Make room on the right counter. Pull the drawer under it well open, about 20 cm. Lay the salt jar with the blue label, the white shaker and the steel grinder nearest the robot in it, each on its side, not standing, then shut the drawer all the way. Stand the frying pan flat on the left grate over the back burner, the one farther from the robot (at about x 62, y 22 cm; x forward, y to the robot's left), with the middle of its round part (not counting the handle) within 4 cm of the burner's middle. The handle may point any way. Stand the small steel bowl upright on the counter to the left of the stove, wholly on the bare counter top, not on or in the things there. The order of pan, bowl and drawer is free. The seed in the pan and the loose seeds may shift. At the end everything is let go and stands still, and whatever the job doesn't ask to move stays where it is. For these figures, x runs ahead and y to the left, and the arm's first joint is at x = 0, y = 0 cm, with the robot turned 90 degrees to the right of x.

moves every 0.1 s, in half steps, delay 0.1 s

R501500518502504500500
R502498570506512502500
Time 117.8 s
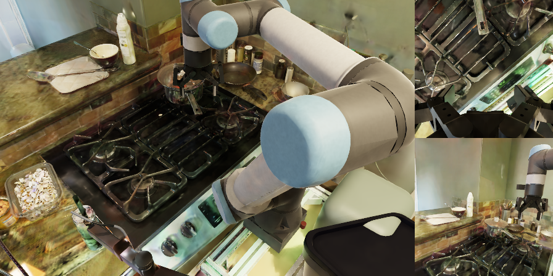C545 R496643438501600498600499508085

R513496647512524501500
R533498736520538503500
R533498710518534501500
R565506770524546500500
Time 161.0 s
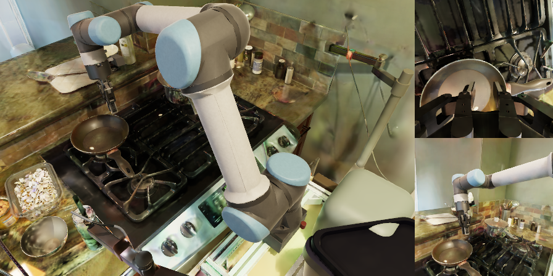C545 R421670455519594473549467419027

R757464634506592504500
R717472605504578502500
R755474598504590502500
R688482562504568502500
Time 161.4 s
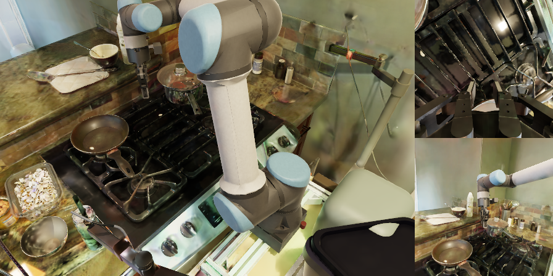C545 R447666471509595470520469407027

R726486554504582502500
R755492538504594502500
R710496525504578502500
R731504507504590502500
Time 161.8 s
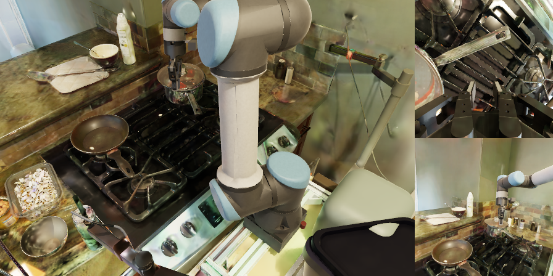C545 R478664481497595470484470406027

R738512487504596502500
R750522466504608502500
R696520466504586502500
R687530448504590502500
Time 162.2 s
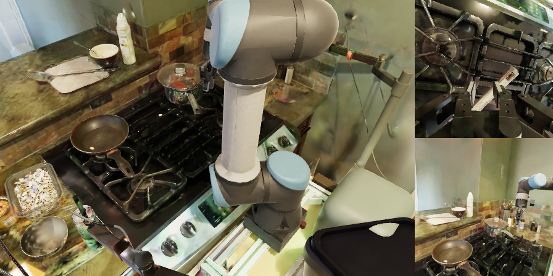C545 R506665481485596475450471419027

R674538437504590502500
R669548423504596502500
R661556416504600502500
R643560413504598502500
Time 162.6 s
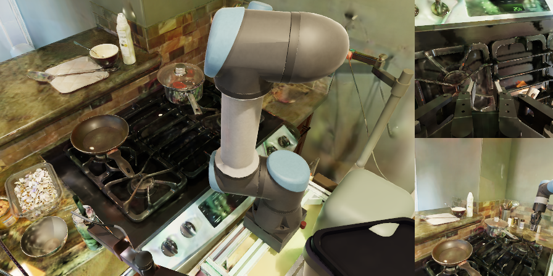C545 R528669474477596484423472443027

R621562416504592502500
R599562422504582502500
R578558431502572502500
R560552442502560502500
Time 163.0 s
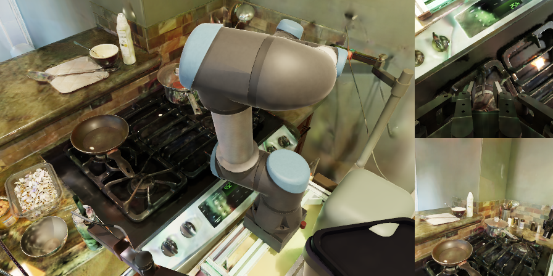C545 R544676464472596495407472476027

R545544455502548502500
R530532468502534502500
R519522479502522500500
R509512487502512500500
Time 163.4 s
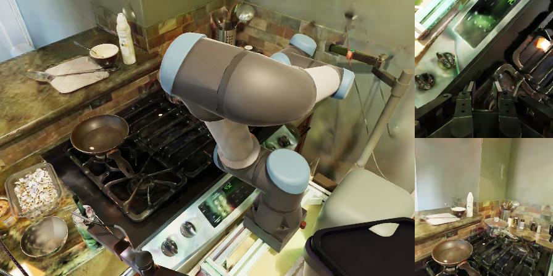C545 R550682458471596502404471496027

R504508494502506500500
R502504496
hold
hold
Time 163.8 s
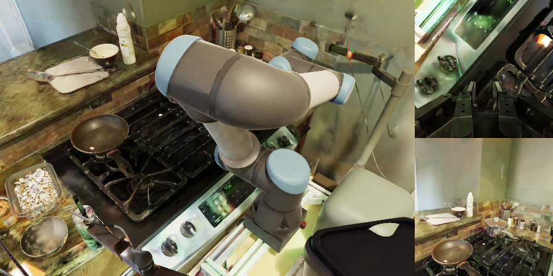C545 R551683457471596503404471499027

R506502506500502500500
R523506523500508500500
R551516549502516500500
R585528579502528500500
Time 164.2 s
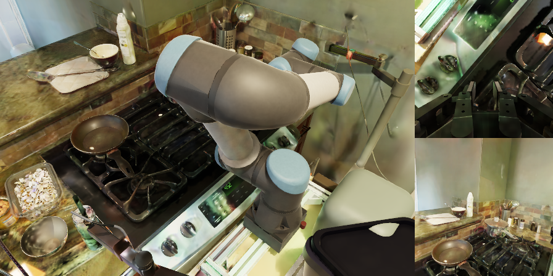C545 R552683458471596504404471501027

R623544606504538500500
R658564626504548500500
R689588636506556500500
R655574608504544500500
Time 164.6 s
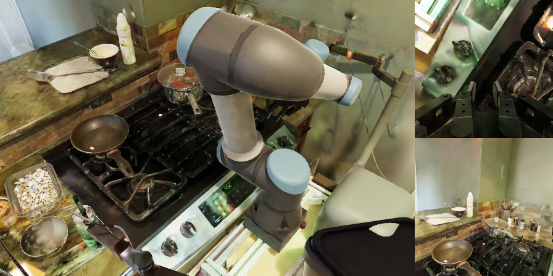C545 R562687467472596509405471512027

R671594605506548502500
R683614599506550502500
R700640594508556501500
R661618570506546502500
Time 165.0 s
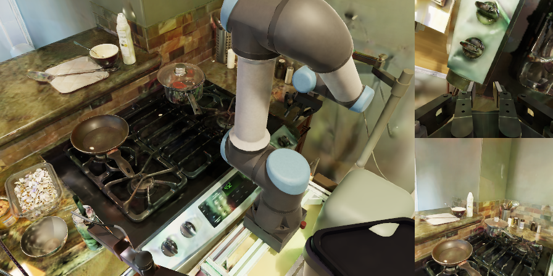C545 R583697480474595517410470530027

R664632560506546502500
R659640546506546502500
R657650536506548502500
R646650525506546502500
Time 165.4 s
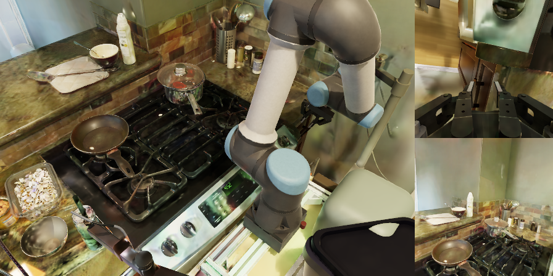C545 R606715490479594525419468550027

R621636516506540502500
R591606508504530502500
R558572504502518502500
R534544504502510502500
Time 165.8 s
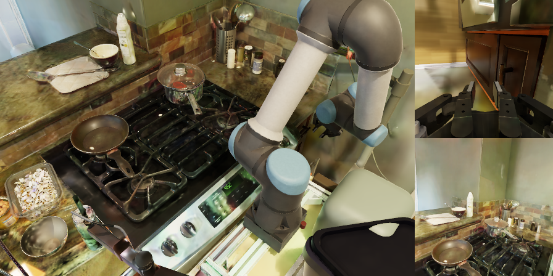C545 R621731492483594531429466562027

R518524503
R508514503
R504508504
R502506504
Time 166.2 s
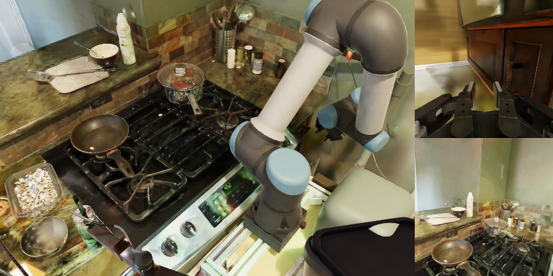C545 R624734492483593532431466564027

R502504502
hold
hold
hold
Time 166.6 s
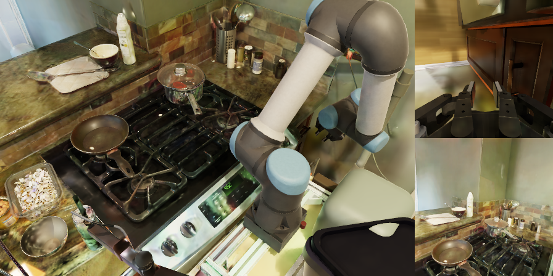C545 R624735492483593532431465564027

hold
hold
R497508508504502502540
R493516516508502505540
R493520518510502505540
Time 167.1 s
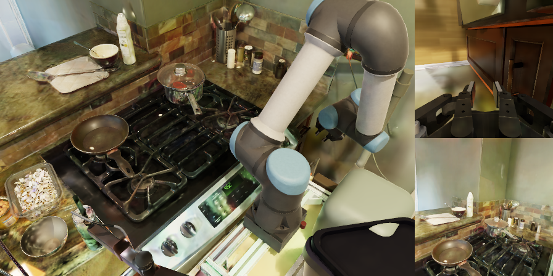C545 R624735493483593533431465564027

R494524524512502507540
R494528528514502507540
R496524524514502507536
R494526526514504507522
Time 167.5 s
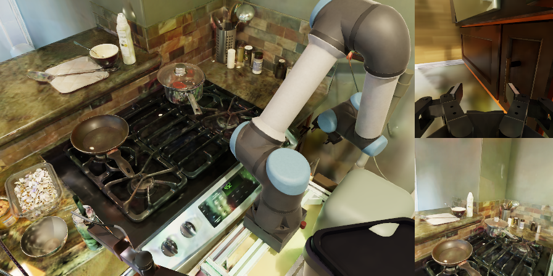C545 R623737495481591537433461563063

R494528528517504509518
R496526524514504507513
R494528526514504507500
R492530527514504507500
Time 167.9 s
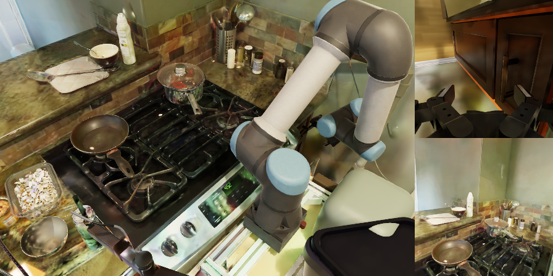C545 R622741499478588543435454561085

R494526524512502507500
R492528525510502507500
R490530525510502507500
R491528521508502505500
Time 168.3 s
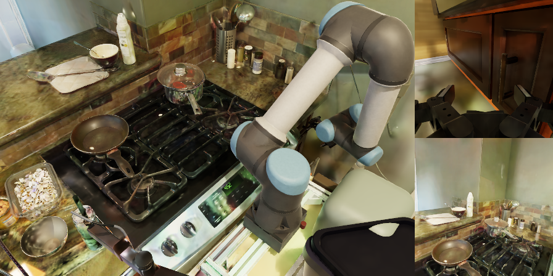C545 R622744501476585548437449559085

R487530521508502505500
R485532521506502504500
R485528519506500504500
R483530519
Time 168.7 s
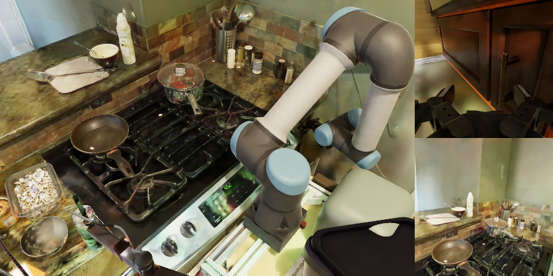C545 R621748504475582551439446558085

R483534517
R483530515
R483532515502500502500
R481534517
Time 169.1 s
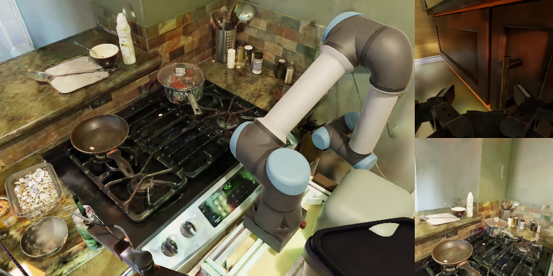C545 R619752506474581552439444557085

R483530515
R487534511502500502500
R491538509
R494534504
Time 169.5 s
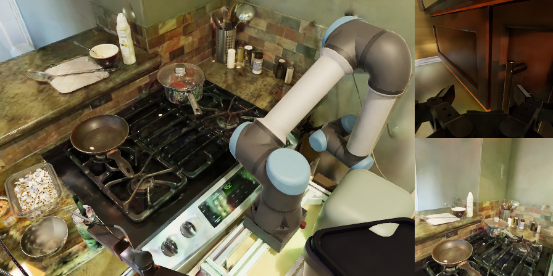C545 R617756508474581553440443556085

R506522496498500496494
R515508485494500492494
R517500483491500491494
R522494475489500489489
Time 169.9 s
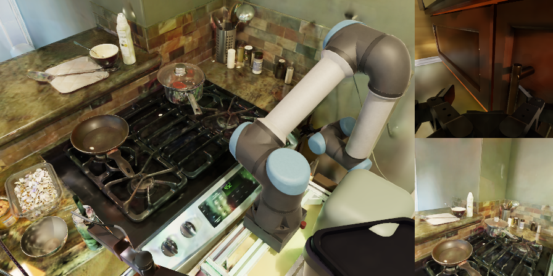C545 R617759508474581553439444556083

R526490470487500487492
R524488474487500487495
R528488470487500487488
R530486468487500487491
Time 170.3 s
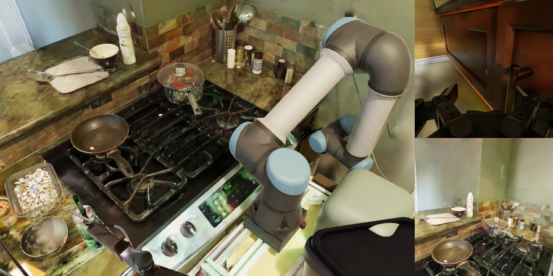C545 R620758505478585549437450559075

R526488472489500489493
R528486470489500491486
R530486468489500491490
R526488472492502493493
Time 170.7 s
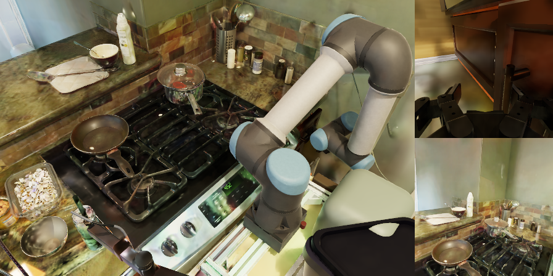C545 R623757502482588545434455561067

R528488470494502492485
R530486468494502492489
R526488472494500492493
R530486470494500492485
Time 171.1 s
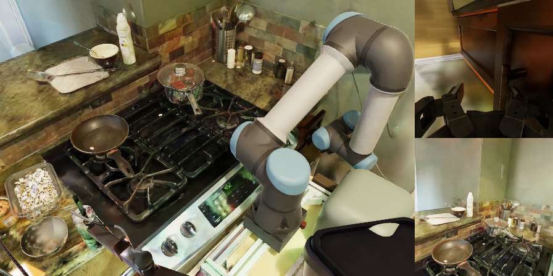C545 R626755499485589542433459562058

R532486468494500492489
R526488472494500492493
R521478477494500494493
R515468483496500494500
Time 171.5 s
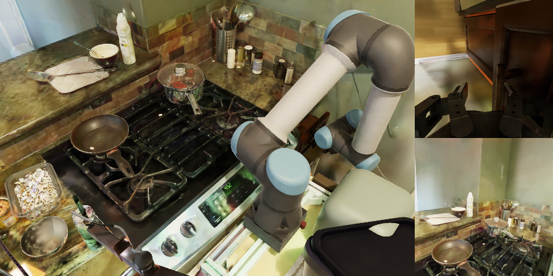C545 R629754496487591540432462563047

R509468489
R507462492
R506458494498500496500
R504462496
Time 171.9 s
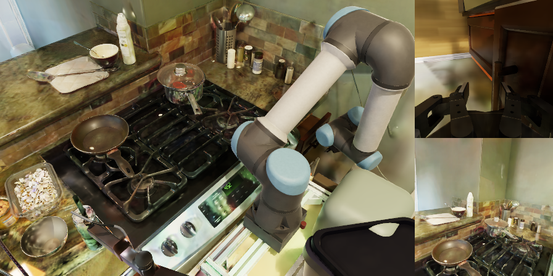C545 R630751494488591539431464563045

R504458496
R502456498498502498500
R500462498
R498458500498500498500
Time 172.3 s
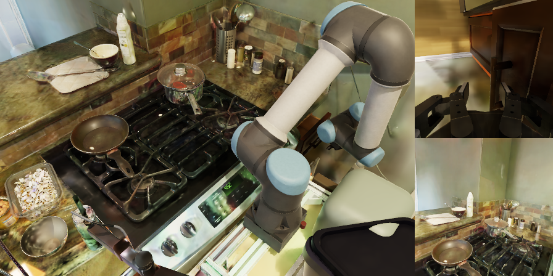C545 R631746494489592538431465564045

R498456500
R498462500
R498458500498500498500
R498456500
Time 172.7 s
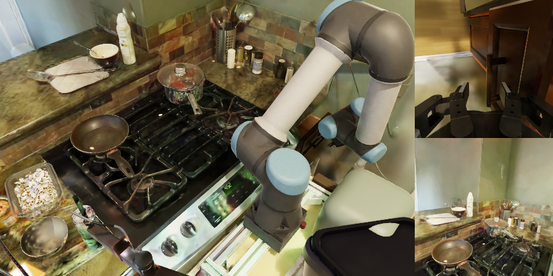C545 R631742494490592538431466564045

R496462500
R496458500498500496500
R496456500
R496462500
